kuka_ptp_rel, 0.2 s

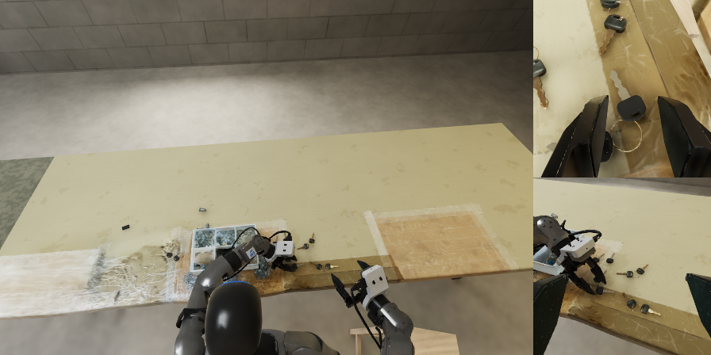R joints 38 -61 -109 -22 89 73 43, 164 -277 232, 88 37 -29, 37 -93 -5, 82. L joints -94 10 -74 45 -49 20 -53, 281 -158 20, -21 -75 -63, -96 27 1, 35. Camera -114 -61 963, 65 -2 -76, -7 -100 -3

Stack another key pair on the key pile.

L: PTP_REL {A1 0.80, A2 -0.25, A3 -0.30, A4 0.46, A5 0.35, A6 -0.82, A7 0.18}
L: GRIP(35.4)
